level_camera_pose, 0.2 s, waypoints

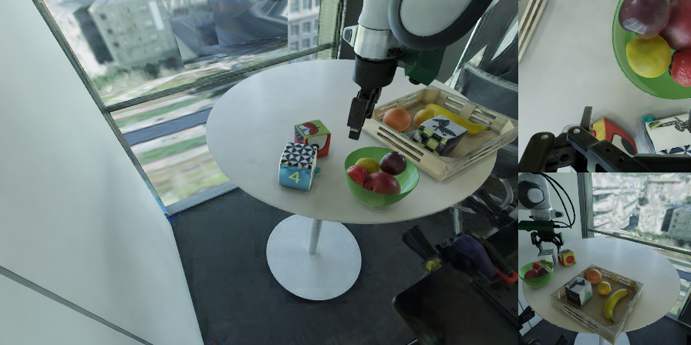R 201 355 475, 0 100 -1, -54 -1 -84, 88. Camera 496, -6 71 70, 100 9 0
R550589369500600499446499416088

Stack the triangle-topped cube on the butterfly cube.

R528591366500600499461499408088
